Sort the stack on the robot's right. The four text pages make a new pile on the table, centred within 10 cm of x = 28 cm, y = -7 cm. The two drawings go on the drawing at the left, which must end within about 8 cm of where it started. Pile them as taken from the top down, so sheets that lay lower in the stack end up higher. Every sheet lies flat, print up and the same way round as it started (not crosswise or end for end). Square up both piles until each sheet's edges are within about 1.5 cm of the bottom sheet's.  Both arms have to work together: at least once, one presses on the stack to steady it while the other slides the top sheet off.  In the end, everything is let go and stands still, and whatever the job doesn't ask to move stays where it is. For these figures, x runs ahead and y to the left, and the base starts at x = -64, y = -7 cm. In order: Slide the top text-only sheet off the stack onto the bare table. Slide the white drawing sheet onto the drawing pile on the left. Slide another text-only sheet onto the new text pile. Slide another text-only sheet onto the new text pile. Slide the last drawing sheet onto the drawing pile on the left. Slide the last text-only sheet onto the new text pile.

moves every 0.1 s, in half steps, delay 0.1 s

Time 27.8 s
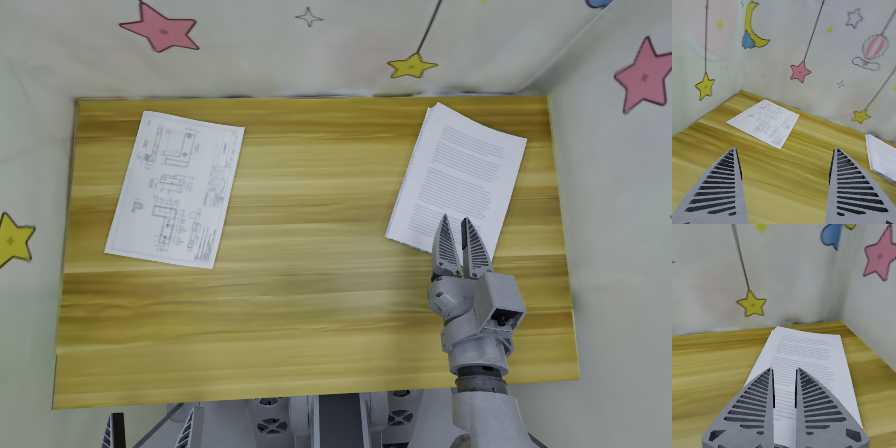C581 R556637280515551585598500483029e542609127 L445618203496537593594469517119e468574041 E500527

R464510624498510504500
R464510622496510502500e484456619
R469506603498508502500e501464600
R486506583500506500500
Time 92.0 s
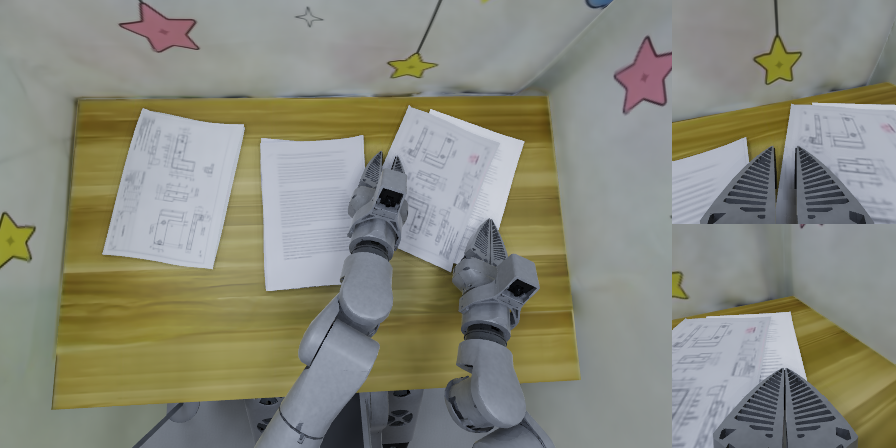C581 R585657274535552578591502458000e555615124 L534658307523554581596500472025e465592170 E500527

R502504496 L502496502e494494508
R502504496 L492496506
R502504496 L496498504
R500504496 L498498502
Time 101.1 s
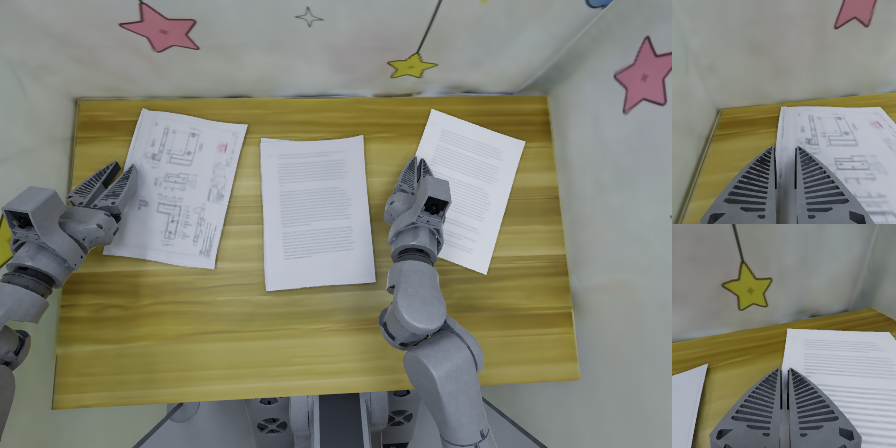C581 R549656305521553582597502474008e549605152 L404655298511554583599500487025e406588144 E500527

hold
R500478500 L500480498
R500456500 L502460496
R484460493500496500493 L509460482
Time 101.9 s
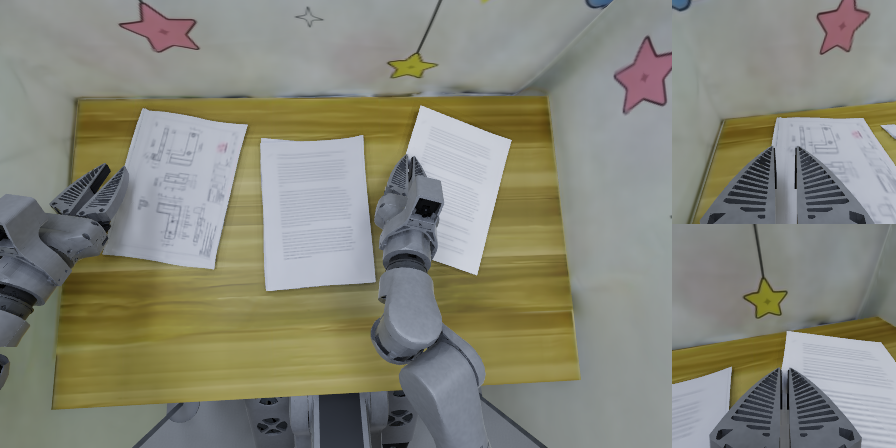C581 R539649302516552584598502480008e547606150 L409641290511553584599500487025e404590134 E500527

R439504479500490500493 L537490438
R466502489 L520498465
R490500496 L511506484
L502504494
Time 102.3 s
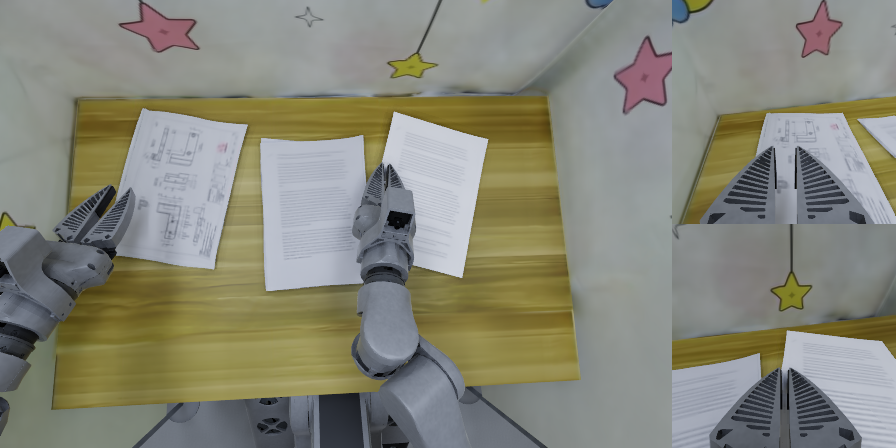C581 R531650299513553584599501485008e546606148 L413640282511554584599500487025e404592127 E500527

L502502496
hold
hold
hold
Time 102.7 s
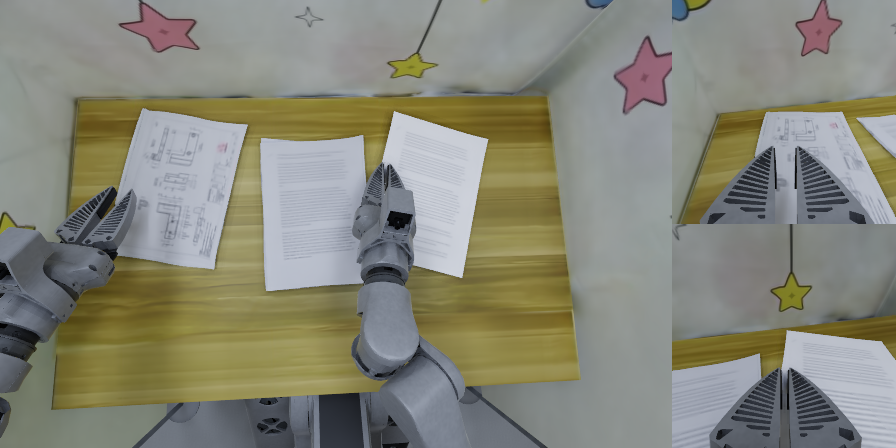C581 R530649299512552584599501485008e546606147 L414640282511554583599500487025e404592126 E500527

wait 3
R470500493500496500493
R443500483500490500493
R423502477498486500493
R421502475498486500493
R417504472498486500493
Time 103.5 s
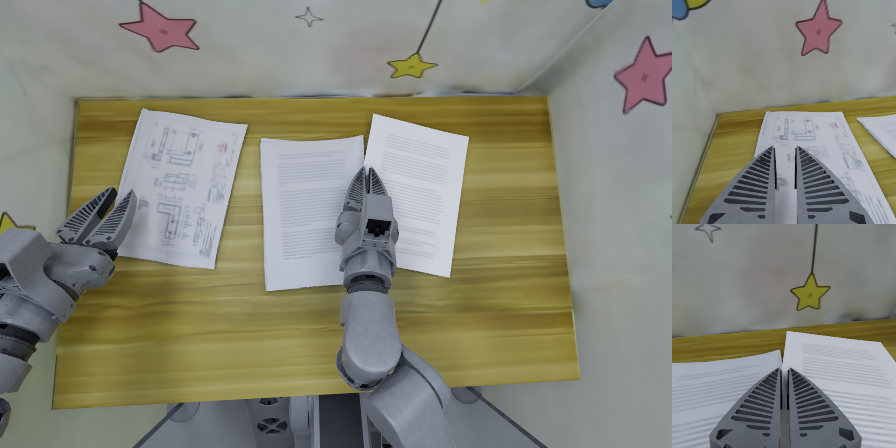C581 R516648295505552585600502493008e544606145 L414640282511554583599500487025e404592126 E500527

R419506472500486498493
R419506472498486498493
R419506474498486500493
R417504474500486500493
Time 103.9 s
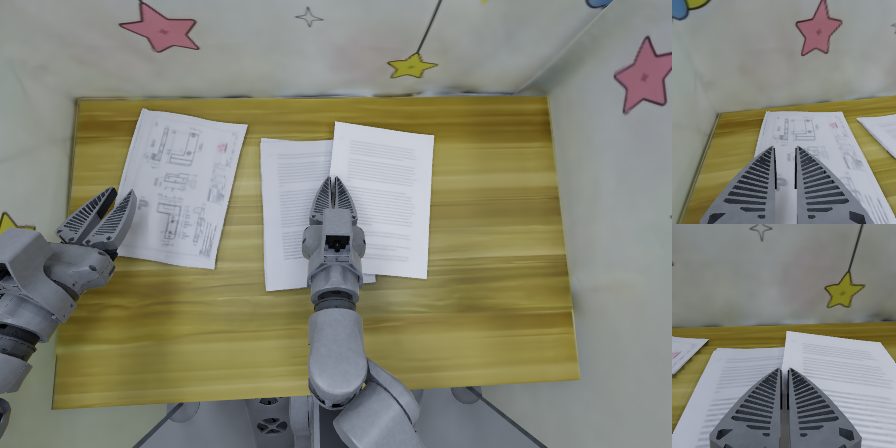C581 R501649290498552585600502502008e541606143 L414640282511554583599500487025e404592126 E500527

R419502474500486500493
R419500476500486500493e498496506
R419500476500486500493e500496510
R435506485500490498493
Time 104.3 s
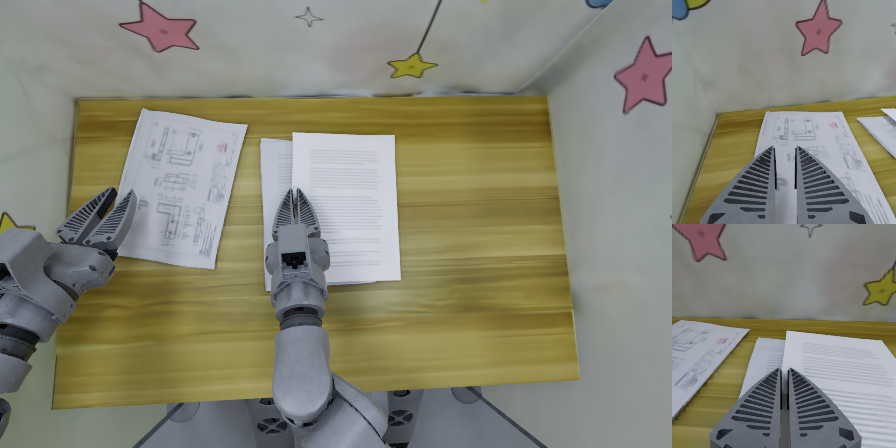C581 R482650284488552584599502513008e539605143 L414640282511554583599500487025e404592126 E500527

R437514485500492498493
R447518486
R458518490
R478510497
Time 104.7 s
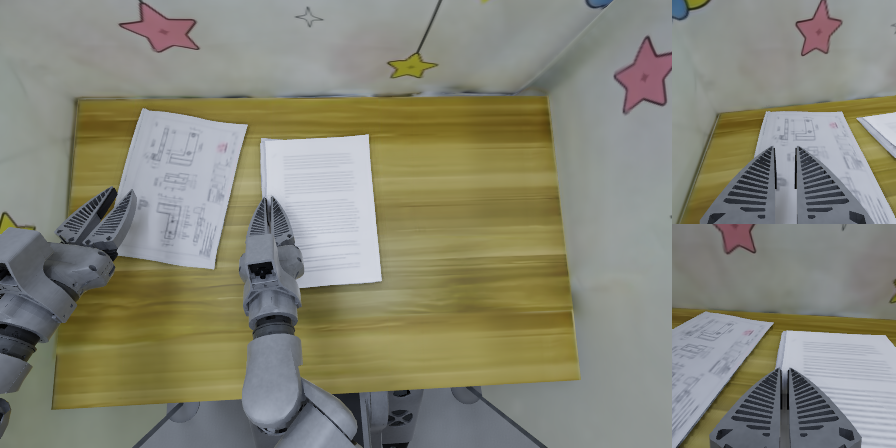C581 R473653282486553584599501516008e537603143 L414640282511554583599500487025e404592126 E500527

R494502500e504500508
R500498502e508502508
R506498504
R504498504
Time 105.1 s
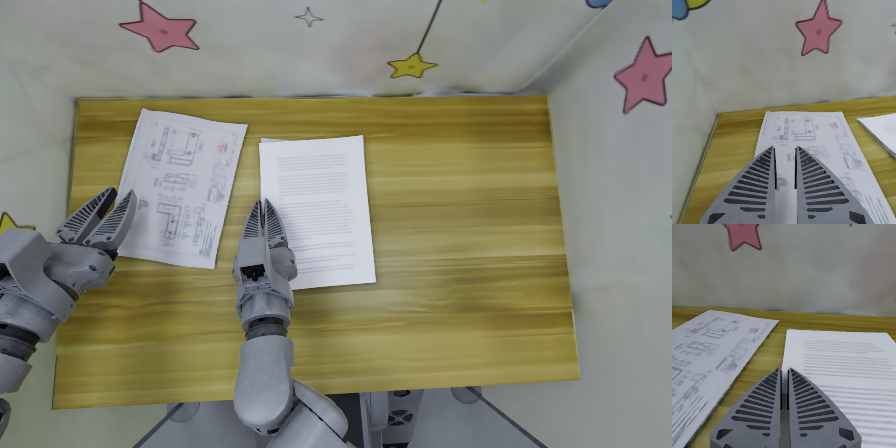C581 R472654281486552584599501516008e536603144 L414640282511554583599500487025e404592126 E500527

hold
hold
hold
hold
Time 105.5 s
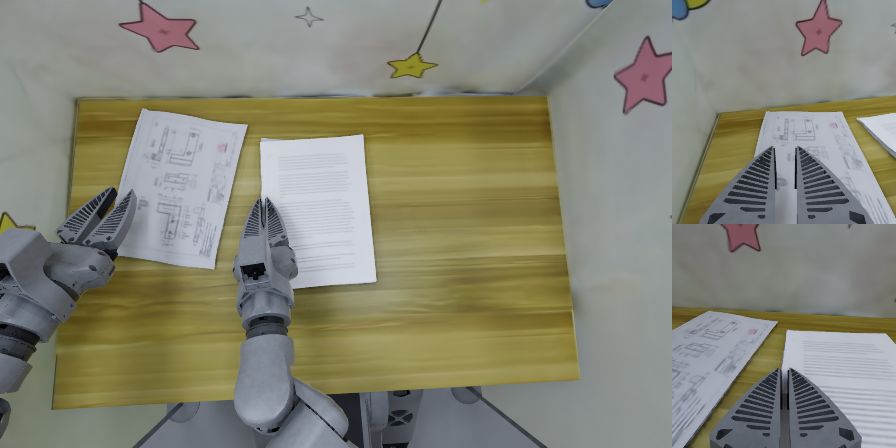C581 R472653282486552584599501516008e536603144 L414640282511554583599500487025e404592126 E500527

hold
R500500498500500500519
R500500498500500500519
R498500500500500500516
hold
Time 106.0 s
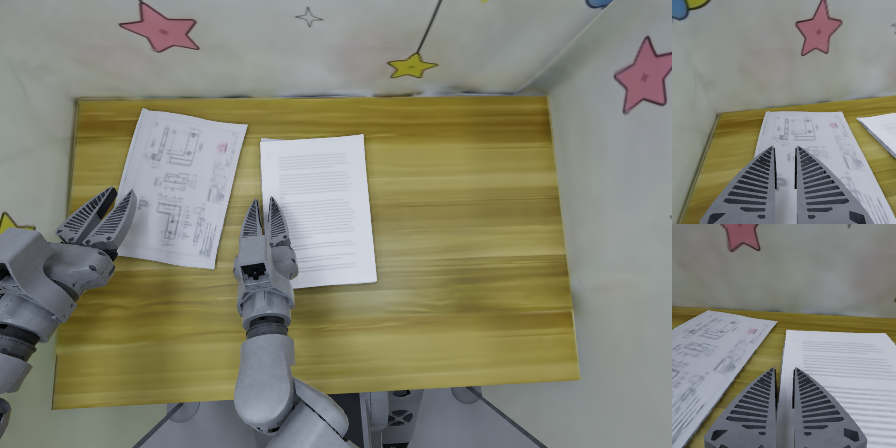C581 R472654282486552584599501516025e537603144 L414640282511554583599500487025e404592126 E500527

hold
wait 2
R500480498
R500460496
R503462482
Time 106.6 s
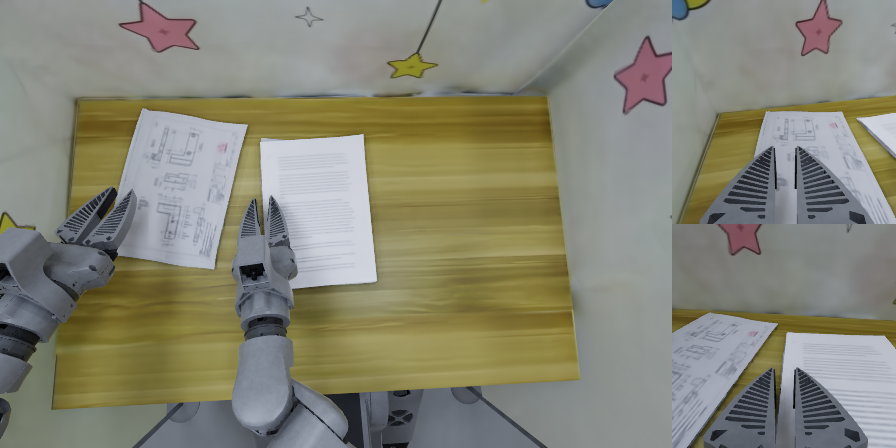C581 R472648281486552584599501516025e537604143 L414640282511554583599500487025e404592126 E500527

R505472468
R511474440
R512468418
R509476424
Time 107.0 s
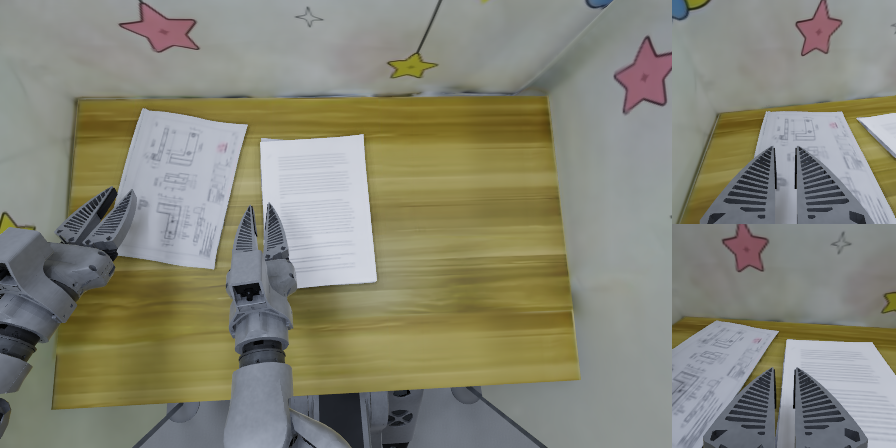C581 R473640271486551585599501516025e538606137 L414640282511554583599500487025e404592126 E500527

R507484438
R506496464
R503504484
R502508494
